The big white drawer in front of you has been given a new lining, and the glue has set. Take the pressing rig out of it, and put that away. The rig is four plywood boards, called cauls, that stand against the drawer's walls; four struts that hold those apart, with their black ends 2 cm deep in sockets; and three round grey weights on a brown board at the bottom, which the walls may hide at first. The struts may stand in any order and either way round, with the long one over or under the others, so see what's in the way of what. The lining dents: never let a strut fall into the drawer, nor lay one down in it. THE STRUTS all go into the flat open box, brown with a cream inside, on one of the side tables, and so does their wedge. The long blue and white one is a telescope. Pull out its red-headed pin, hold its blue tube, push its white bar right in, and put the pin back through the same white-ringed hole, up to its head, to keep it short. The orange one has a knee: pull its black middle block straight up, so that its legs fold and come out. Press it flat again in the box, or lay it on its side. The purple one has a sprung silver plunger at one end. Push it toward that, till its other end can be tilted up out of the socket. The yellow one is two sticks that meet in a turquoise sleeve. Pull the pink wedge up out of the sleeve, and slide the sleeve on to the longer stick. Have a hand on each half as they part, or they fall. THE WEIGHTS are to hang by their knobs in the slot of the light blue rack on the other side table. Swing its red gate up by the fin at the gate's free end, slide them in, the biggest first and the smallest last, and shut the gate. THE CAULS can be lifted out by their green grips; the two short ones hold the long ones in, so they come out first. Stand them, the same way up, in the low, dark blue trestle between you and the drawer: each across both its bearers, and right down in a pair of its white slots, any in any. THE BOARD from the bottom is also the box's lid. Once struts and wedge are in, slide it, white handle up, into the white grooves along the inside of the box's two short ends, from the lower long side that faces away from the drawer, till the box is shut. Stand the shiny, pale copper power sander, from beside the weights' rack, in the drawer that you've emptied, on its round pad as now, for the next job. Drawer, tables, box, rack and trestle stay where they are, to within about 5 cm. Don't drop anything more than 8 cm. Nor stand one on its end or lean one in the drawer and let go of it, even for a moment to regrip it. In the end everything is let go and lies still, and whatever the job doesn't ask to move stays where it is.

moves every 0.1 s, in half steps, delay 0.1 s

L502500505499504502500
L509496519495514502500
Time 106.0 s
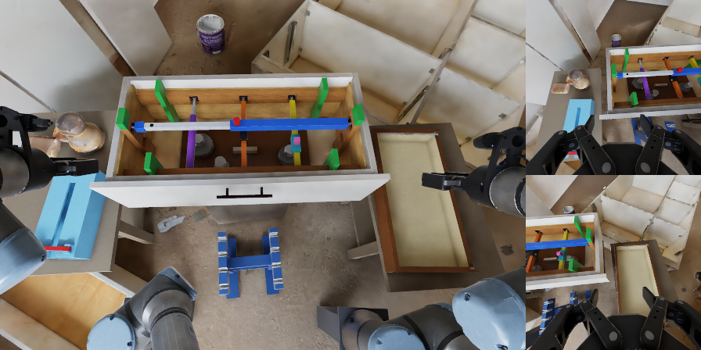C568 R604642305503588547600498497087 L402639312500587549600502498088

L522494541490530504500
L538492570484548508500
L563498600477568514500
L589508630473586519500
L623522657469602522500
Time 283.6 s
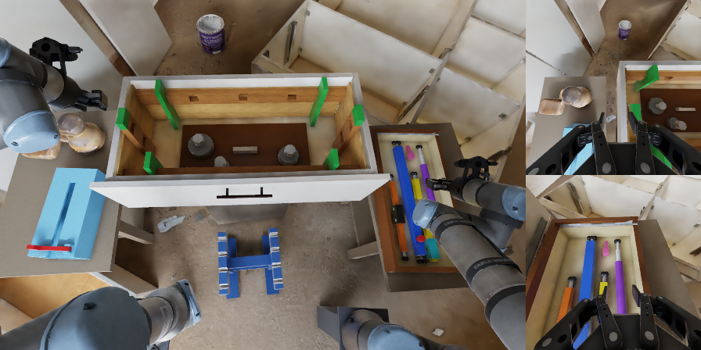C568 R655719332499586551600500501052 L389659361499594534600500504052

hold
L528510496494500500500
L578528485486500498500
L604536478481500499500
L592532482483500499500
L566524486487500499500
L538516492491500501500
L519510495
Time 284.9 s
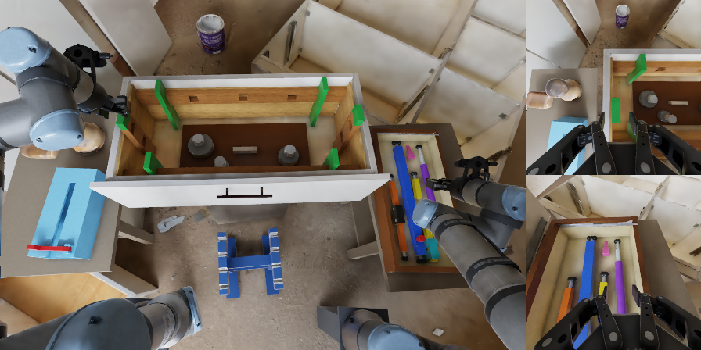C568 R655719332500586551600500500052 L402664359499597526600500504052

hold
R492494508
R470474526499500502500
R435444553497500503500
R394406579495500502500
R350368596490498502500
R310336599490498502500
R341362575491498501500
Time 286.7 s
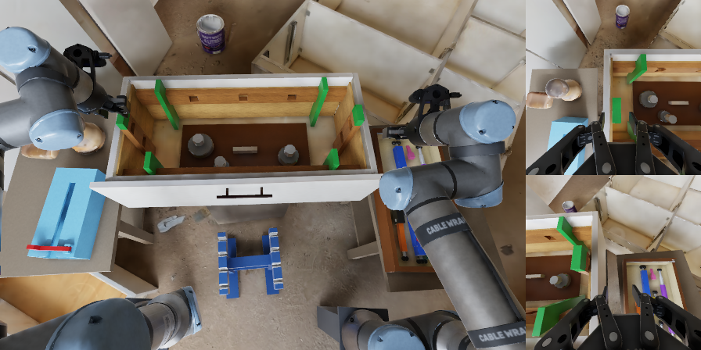C568 R599670349498590543600501502052 L402664359499597526600500504052

R488484497
R494490500
R497494501
hold
hold
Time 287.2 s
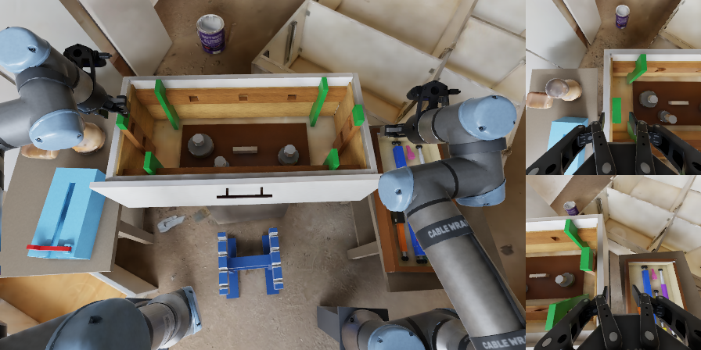C568 R597667349498590543600501503052 L402664359499597526600500504052

hold
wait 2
R463494532
R383482588499498497500
R338476615
R353478599
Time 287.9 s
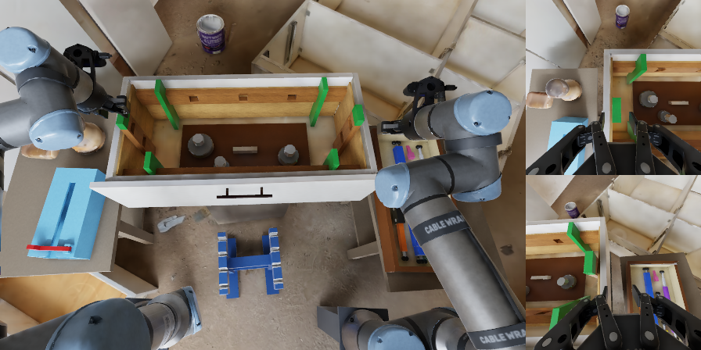C568 R592666353498590543600501503052 L402664359499597526600500504052

R391486570
R436492539
R466498519
R484500508
R492500503
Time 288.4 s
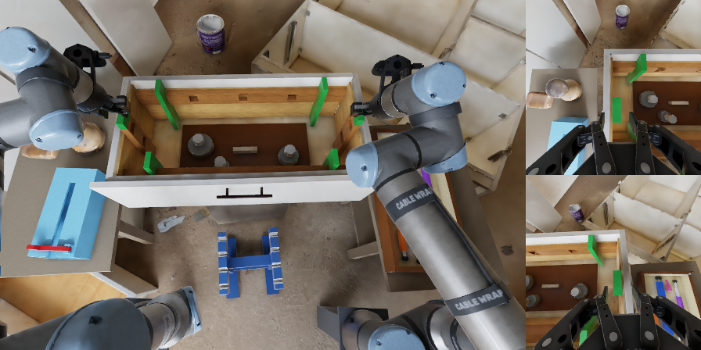C568 R577664363498590543600500503052 L402664359499597526600500504052

R496500500
hold
hold
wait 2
R503512503500500500494 L500510504500500500494
R502522510500500500494 L500522506500502500494
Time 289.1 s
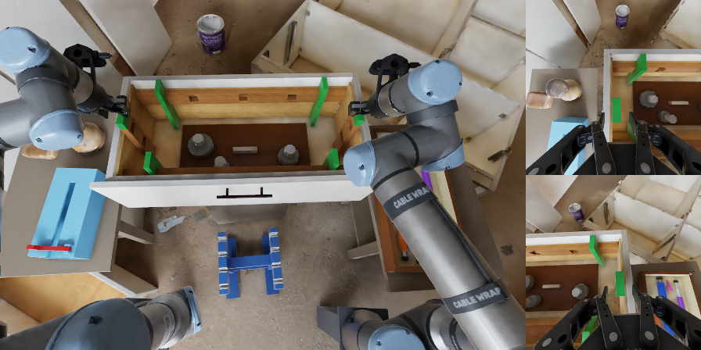C568 R576664364498590543600500503052 L402664359499597526600500504052

R503532514500500500494 L500534511500502500494
R503534514 L500536511
R502536516 L499540513
R501538518 L499542513
R501542518 L501546513
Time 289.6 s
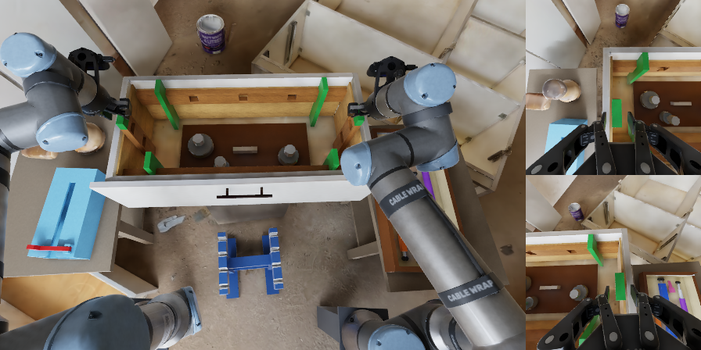C568 R576667365498590543600500503046 L402667360499597526600500503046

R500538515 L500540511
R502528512502500501460 L501530509500500500460
R501518507502500501460 L500520506500500500460
R500512504502500501460 L500512504500500500460
R501506503 L499508502
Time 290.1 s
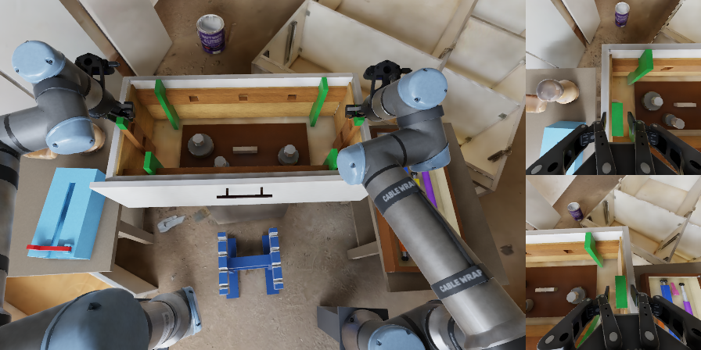C568 R576672367498590543600500503046 L402672361499597526600500503046

R501504503500500500469 L499504502500500500467
R502504501500500500479 L499504502500500500478
R502504501498500499479 L500504500500500500478
R501504498498500499479 L500504500500500500478
R501504498
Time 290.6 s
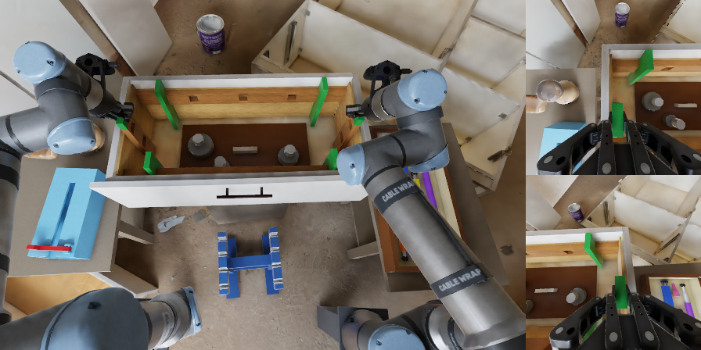C568 R576673368498590544600500503021 L402673362499596526600501503022

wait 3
R501492498 L501492498
R501480498 L501480498
R501468498 L501468498
R500456500 L500456500
R500446500 L499448502
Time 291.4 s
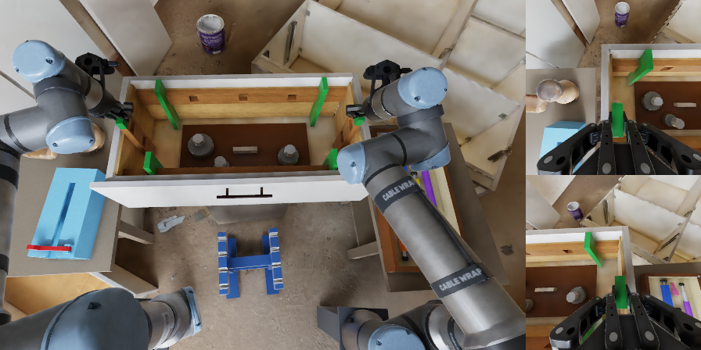C568 R576672367498590543600500503021 L402672361499597526600500503022

R500442500 L499446502
R500440500 L499444502
R500444500 L500448500
R500444500 L500448500
R500444500 L500448500
